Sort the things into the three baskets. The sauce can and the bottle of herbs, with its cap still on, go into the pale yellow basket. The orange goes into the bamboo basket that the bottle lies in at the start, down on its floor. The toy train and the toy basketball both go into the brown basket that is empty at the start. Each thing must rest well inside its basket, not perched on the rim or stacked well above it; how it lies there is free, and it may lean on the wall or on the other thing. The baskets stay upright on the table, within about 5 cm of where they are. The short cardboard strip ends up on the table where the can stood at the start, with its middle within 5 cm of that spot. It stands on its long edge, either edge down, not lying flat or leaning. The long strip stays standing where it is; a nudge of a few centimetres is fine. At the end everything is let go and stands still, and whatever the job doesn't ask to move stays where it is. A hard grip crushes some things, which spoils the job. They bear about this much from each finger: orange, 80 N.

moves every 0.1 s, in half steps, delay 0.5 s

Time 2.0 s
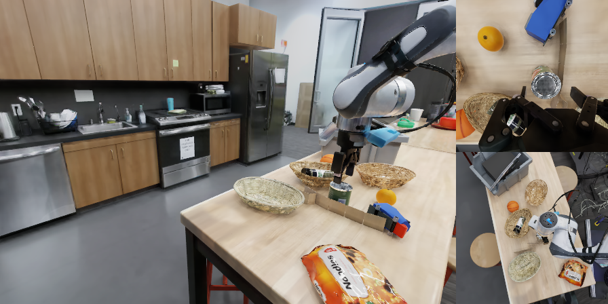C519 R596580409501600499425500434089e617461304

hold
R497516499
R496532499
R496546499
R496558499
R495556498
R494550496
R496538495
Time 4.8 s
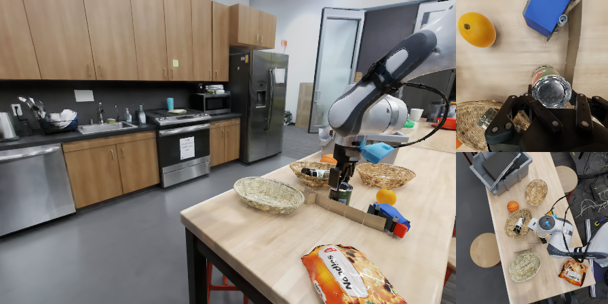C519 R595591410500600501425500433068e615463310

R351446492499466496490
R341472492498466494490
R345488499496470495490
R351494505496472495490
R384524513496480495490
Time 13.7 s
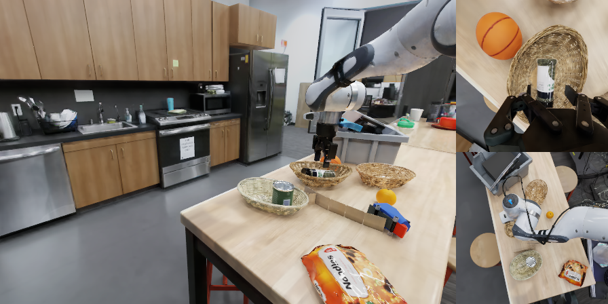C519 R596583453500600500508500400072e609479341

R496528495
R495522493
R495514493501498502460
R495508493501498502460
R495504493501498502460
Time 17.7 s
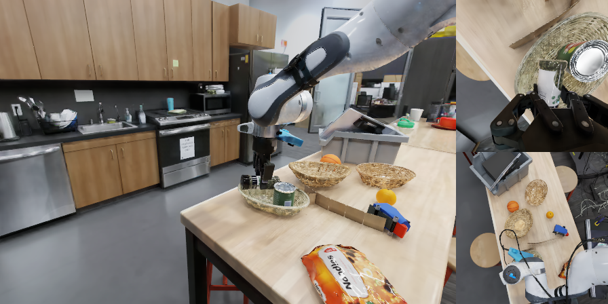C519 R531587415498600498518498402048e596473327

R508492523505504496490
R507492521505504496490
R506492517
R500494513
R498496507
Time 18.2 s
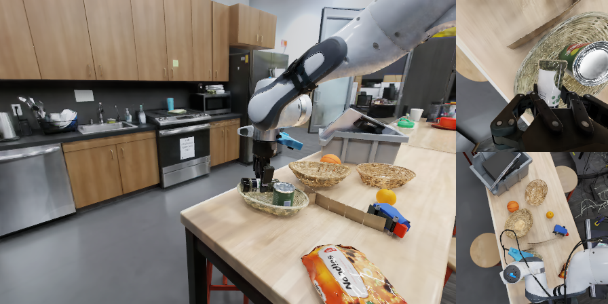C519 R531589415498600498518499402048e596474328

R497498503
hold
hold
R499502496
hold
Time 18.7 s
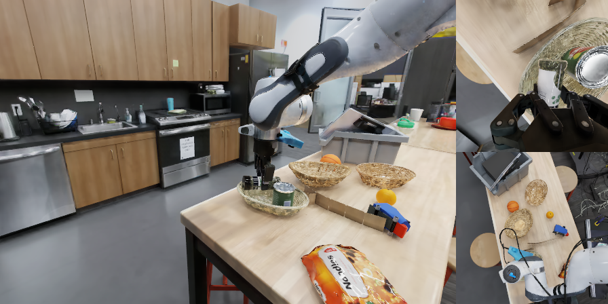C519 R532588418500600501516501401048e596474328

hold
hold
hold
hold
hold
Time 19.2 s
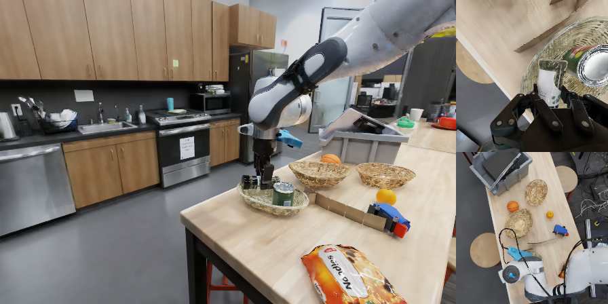C519 R532588418500600501516501401048e595474329

R501500497497500499514
R502500499498500501512
R500500500500500500512
R500500500500500500505
hold
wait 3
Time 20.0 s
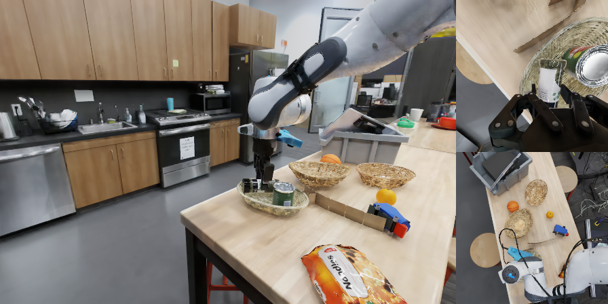C519 R532588418500600500516500401057e595474329

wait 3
R500480500
R500460500
R515428499
R528404496
R579408490501506502524
R624420486501508502524
R664450479499510503521
R684474470497512503512
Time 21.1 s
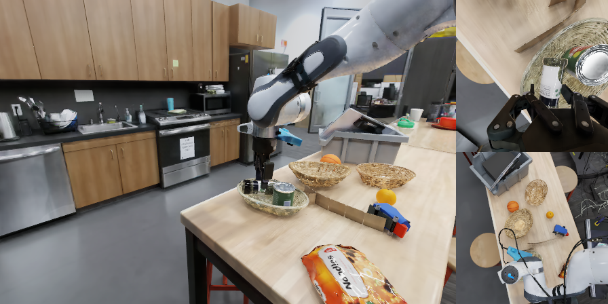C519 R532586418501600500516500401060e596473328

R685490461498512505500
R680498457498512507500
R673498457500510506500
R670498460503510508500
R668500465503510509500
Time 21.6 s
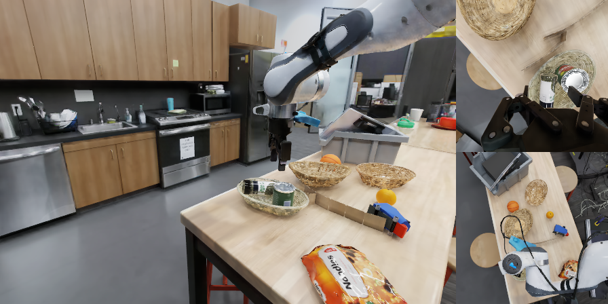C519 R549572421503600501510501401083e603468321

R667500469505510509500
R662506471505510509500
R657512475507510508500
R642520476507510508500
R631526480508508506500
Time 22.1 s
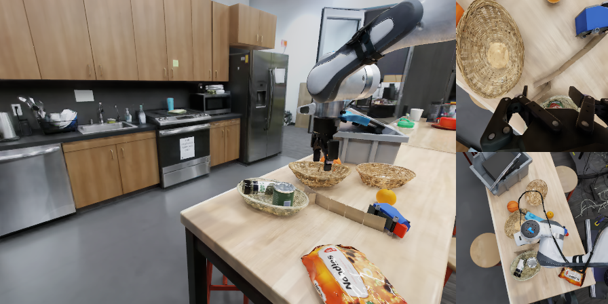C519 R584571418504600498500498400084e612463311

R610534483508506506500
R595538486508506504500
R573540490506504504500
R559542492506502504500
R542540498506500504500
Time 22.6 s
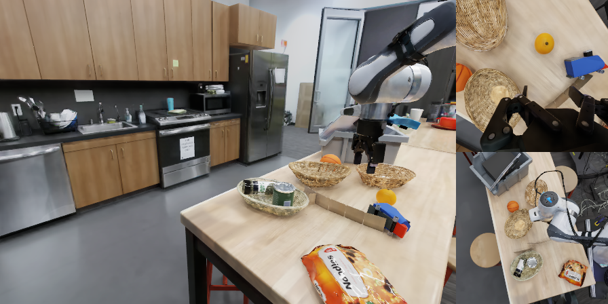C519 R617573415502600497491497400084e619462306

R530538500506498504500
R515526501506498504500
R505518502508498504500
R499510503508498504500
R496508501508498506500
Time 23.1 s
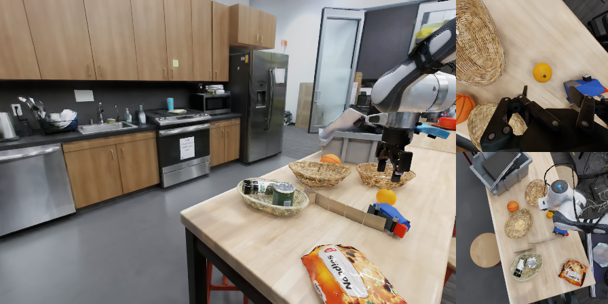C519 R634578412502600497486498401084e621462306

R498506501506498504500
R498506501506498504500
R497504499506498504500
R497502499
R497500497
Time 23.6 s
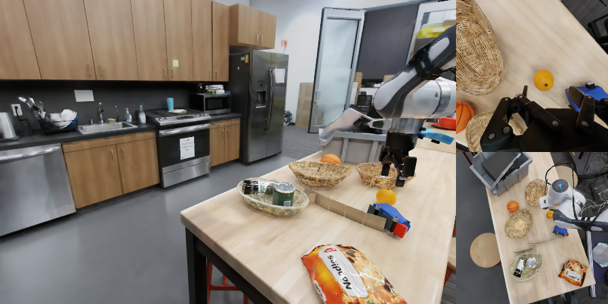C519 R637582412502600497485498401084e621462308

R497496497
R495494498
R497494497
R497496499
hold
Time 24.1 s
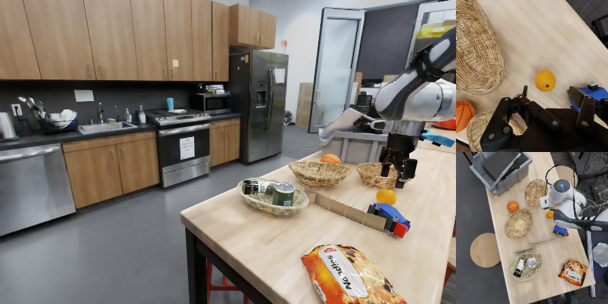C519 R638583412501600500486500401084e622462308

hold
hold
hold
R501516502
R501530502
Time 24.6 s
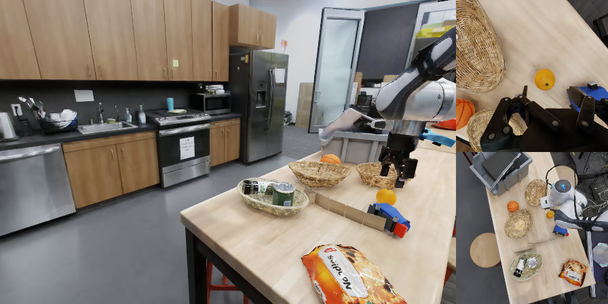C519 R637582412500600501487501401084e622462307

R501548504
R503562508
R504566511
R505566513
R503556514
R502548512
R502538512
R501530510
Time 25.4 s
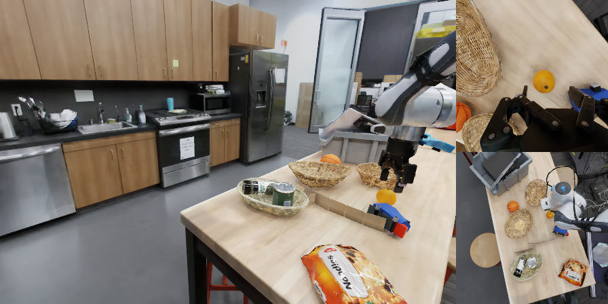C519 R637587411500600501486501401084e621463309

R503520509500500500460
R503514509500500500460
R503510508500498500460
R503508509499498498460
R503508509499498498460
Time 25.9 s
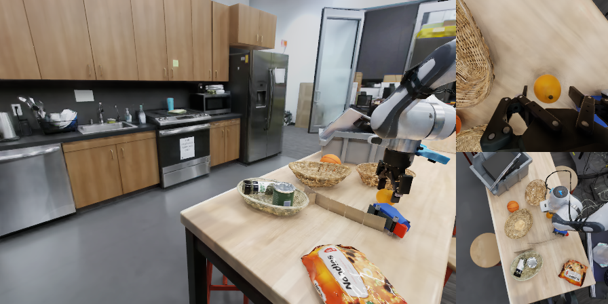C519 R637596412500600500486500401084e621464315

R503510508499498498460
R503510508499498498460
R503510508499500498460
R503510508499500498460
R503510508
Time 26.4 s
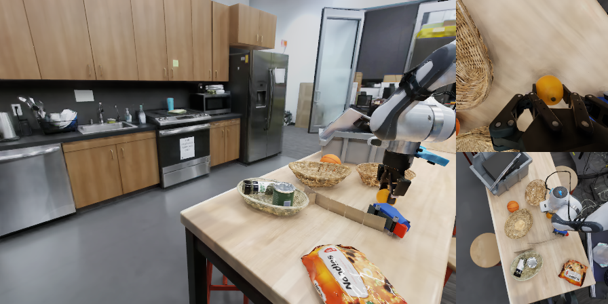C519 R637597412500600500486500401051e621464316

R503510508
R503510508
R503510508
R503490508
R503472508
R496438512
R491406516
R463380534
R439366551497504499490
R410386576497506497490
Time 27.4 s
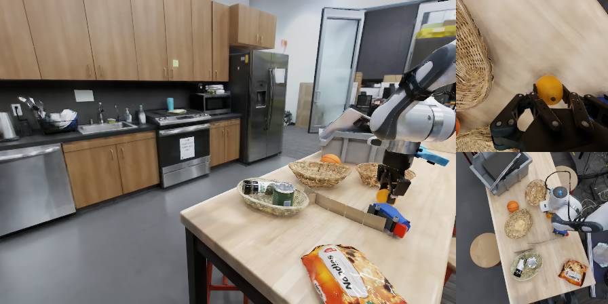C519 R637596412500600501486500401050e620464316

R390412593497508497490
R382450605494508496490
R379478614492510496490
R386508618492510496490
R391524618492510496490
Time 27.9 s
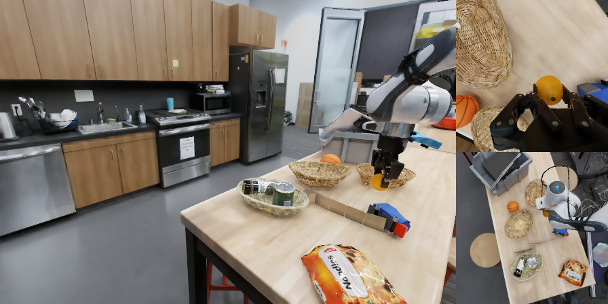C519 R631583420498600502487502401050e620464314

R407544604493510498490
R420556591493510498490
R443566566493508498490
R461568547495508498490
R477560531497506497490
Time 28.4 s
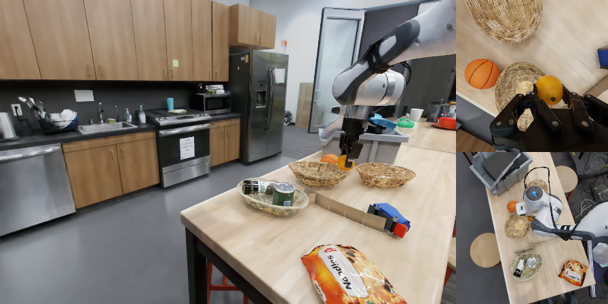C519 R609576438499600503485503401050e614468324

R486550522499506498490
R491532516500506500490
R493516511500506500490
R493502509502506499490
R494502508
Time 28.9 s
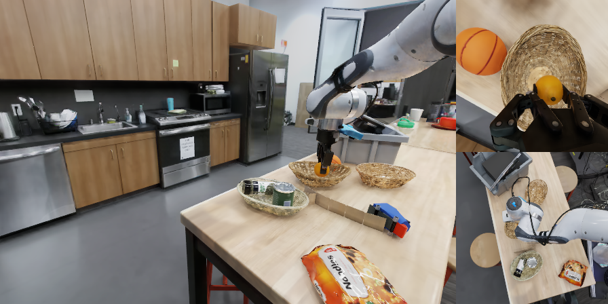C519 R596590451500600500483500401050e609478340

R494500508
R494500506
R494500506
R494500506
R494500506
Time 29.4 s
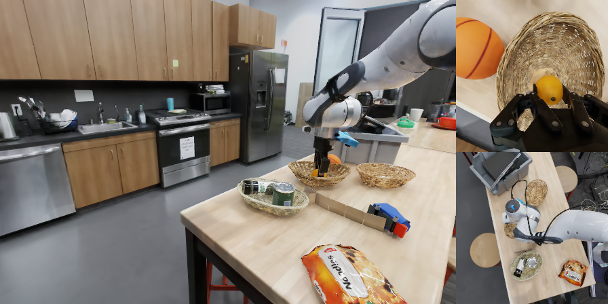C519 R596596453500600500483500401050e608482344

R495500504
R497502503
hold
hold
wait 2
R501500497500500500521
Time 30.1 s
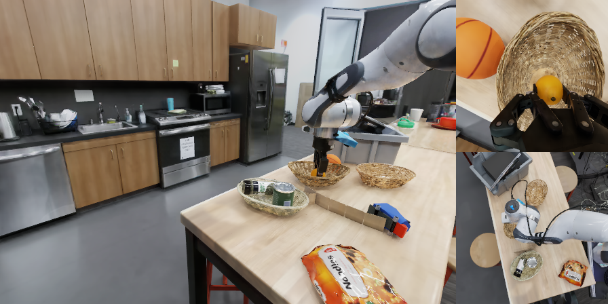C519 R595596453500600500480500402050e607482344

R502500499500500500521
R502500499500500500521
R502498499500500500513
R502492499
R502488499
R502488499
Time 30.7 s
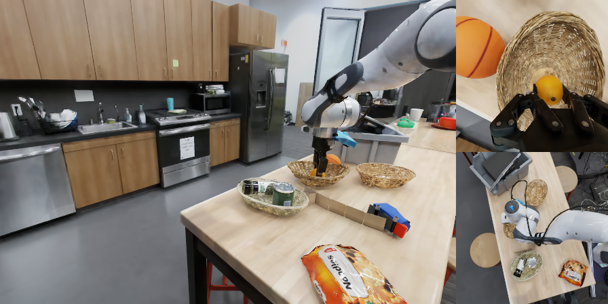C519 R595596454500600500480501402053e607482345

R501490497
R501494496
R500494494
R499496492
R501496491
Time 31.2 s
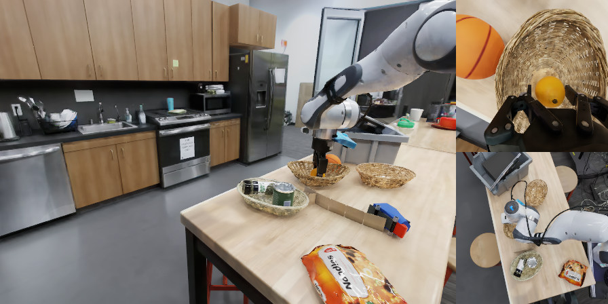C519 R595597454501600501480501402070e607483345

R501476491
R501456491
R504422482
R510396473496496499500
R533402429497488499480
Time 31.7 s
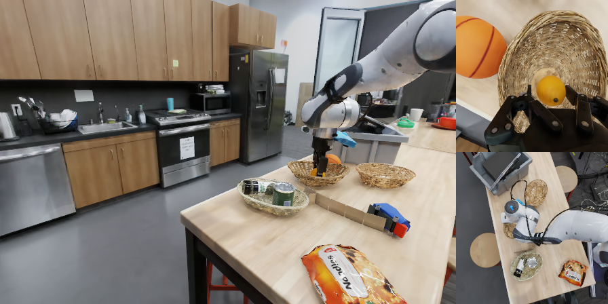C519 R595596455500600501480501402070e607483345

R557420389497482499480
R578456348497474497484
R591482318497470497494
R594496307499468496500
R590500308503468497500
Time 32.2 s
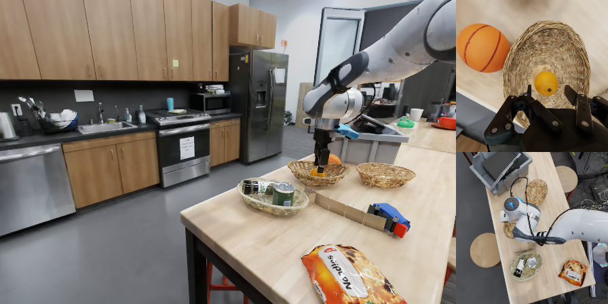C519 R595586453499600501480501402069e608478340

R587500311506468498500
R584500316506468498500
R580498328508468499500
R575496343508470499500
R565496363510472499500
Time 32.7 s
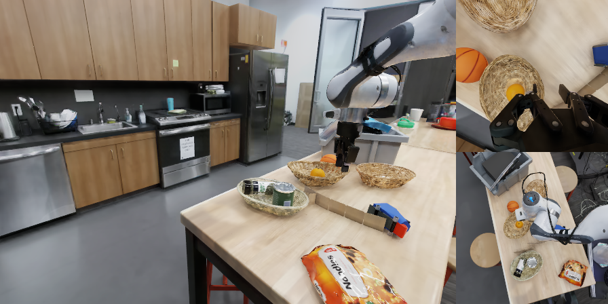C519 R607578429499600498493498400051e615467320

R558496380510476499500
R549502403509478497500
R545506421509482497500
R538508445509486497500
R531510462508488497500
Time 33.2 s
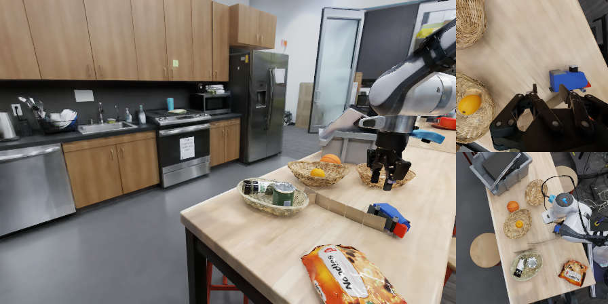C519 R622579398499600496509496400051e622461294

R525506481507492495500
R521502495507494495500
R518498504507494495500
R519496506507494495500
R520496508507494495500
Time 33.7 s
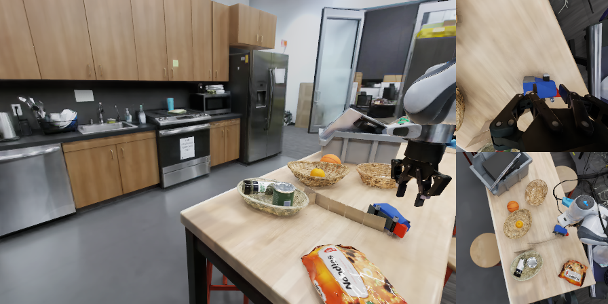C519 R628580380498600497518498402051e625462276

R520496508507496495500
R517496505505496496500
R510496503
R504498501
hold
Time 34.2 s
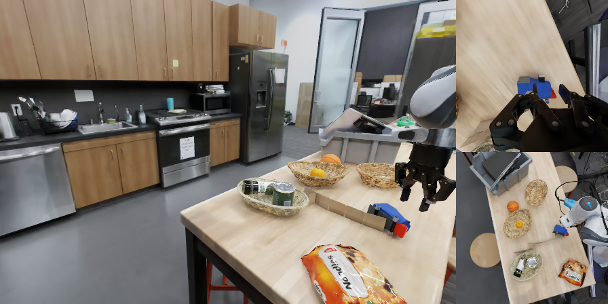C519 R629581378498600498520498402051e626462273

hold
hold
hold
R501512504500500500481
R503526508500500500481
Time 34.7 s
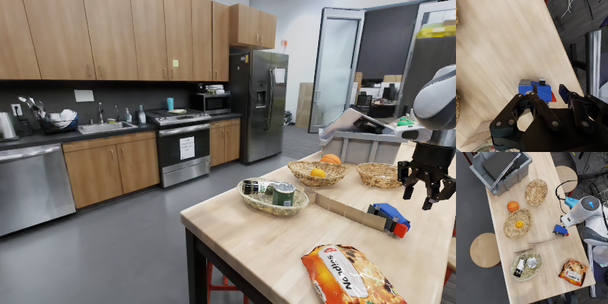C519 R631581379500600501522501402051e626463272

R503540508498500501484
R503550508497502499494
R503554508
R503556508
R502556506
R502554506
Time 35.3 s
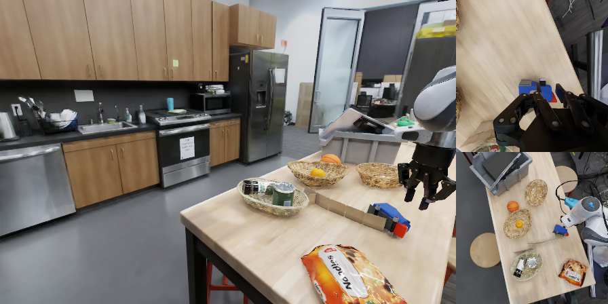C519 R631582379500600502522502402034e625462272

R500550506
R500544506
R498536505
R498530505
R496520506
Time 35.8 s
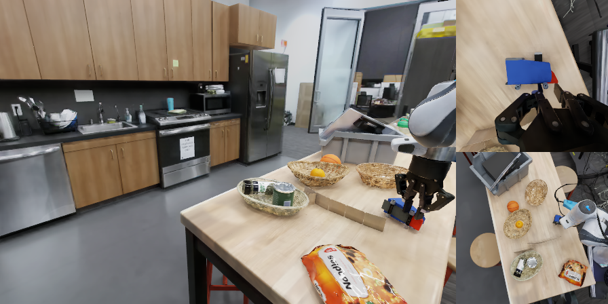C519 R631590379501600502522502402031e625461279

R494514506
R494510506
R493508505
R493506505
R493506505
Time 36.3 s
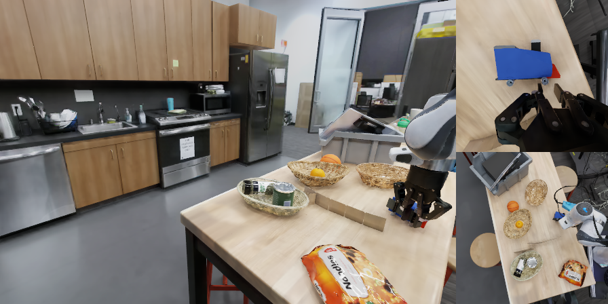C519 R632596379501600501521501402031e624461285

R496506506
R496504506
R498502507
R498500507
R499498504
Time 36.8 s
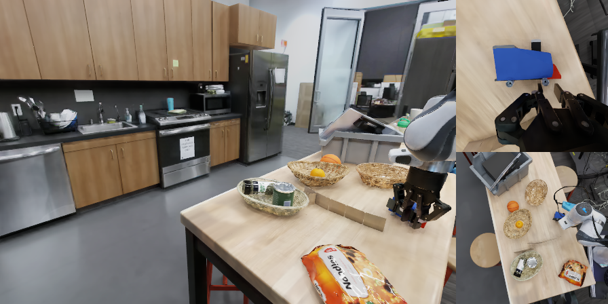C519 R632597379501600501521501402031e624460286

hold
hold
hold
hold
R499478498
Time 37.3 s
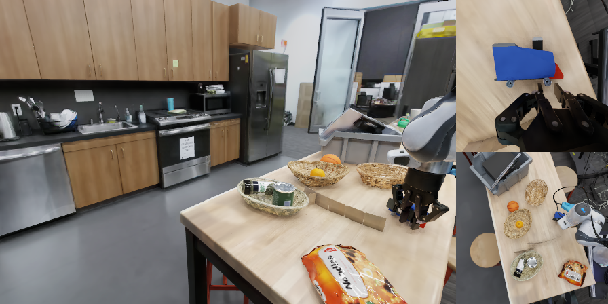C519 R631598380501600501521500402031e625460287

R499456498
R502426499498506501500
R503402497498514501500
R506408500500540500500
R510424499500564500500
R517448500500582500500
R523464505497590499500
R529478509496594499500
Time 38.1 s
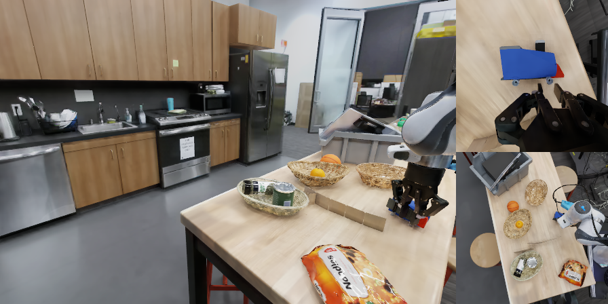C519 R632593382500600500520500402031e625461285

R530484513495594498500
R531492517495596498540
R532498519493596498540
R533504520493596498540
R533506522493596498540
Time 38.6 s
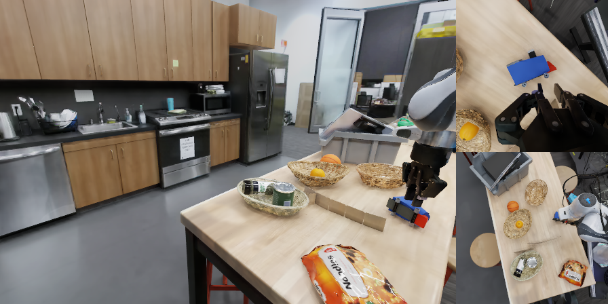C519 R634582384499600502479502402031e624461279

R531510523493596498536
R532512525496596499527
R529516524496572499518
R527520522497550497509
R519516517497528497500
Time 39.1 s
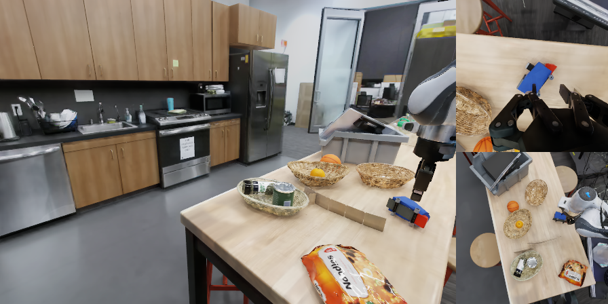C519 R639580388499600502428501431057e622461282

R512512511499516496500
R506506506499508498500
R506502504499506498500
R505502502
R504502501
